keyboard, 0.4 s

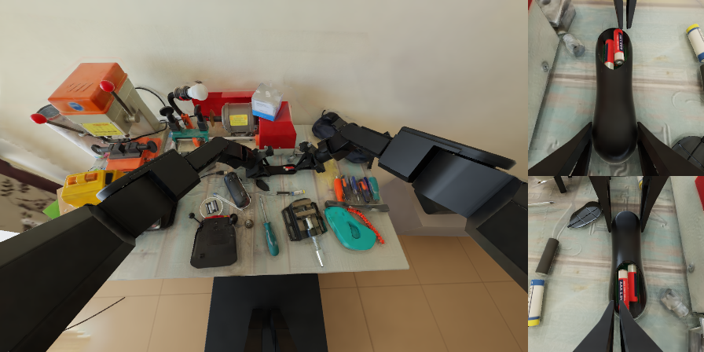R 139 558 354, -71 69 -9, -11 2 99, 5. L 21 580 355, 70 71 6, 8 1 -100, 42. Base. Camera 594, 1 87 49, 100 -1 0

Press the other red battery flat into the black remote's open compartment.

R> a3 r1 w1 L> a1 x6
